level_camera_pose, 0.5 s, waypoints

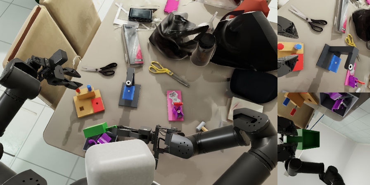R -99 954 276, -98 9 19, -17 -88 -45, 16. L -261 980 515, 58 79 20, 32 1 -95, 39. Camera 1164, 1 91 42, 100 -1 0
R475738319402509519483412455016 L435745379558579520532501405039

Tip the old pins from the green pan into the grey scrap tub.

R478725318402509519483412455000 L435745379558579520532501405040
